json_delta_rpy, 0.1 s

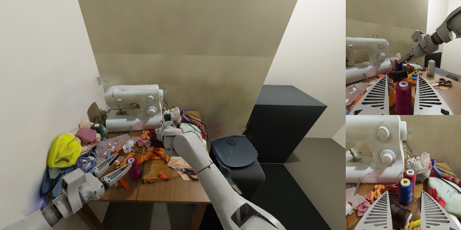R 671 62 123, 82 13 -56, 15 -99 0, 78. L 427 233 150, 83 -55 -11, -55 -83 0, 72. Base. Camera 50 23 661, 82 -1 -57, 0 -100 2

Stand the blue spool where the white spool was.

{"right": {"position": {"x": 4.4, "y": 0.7, "z": -2.4}, "rotation": {"roll": 0.1, "pitch": 0.0, "yaw": -0.9}, "grip": 0.66}, "left": {"grip": 0.61}}
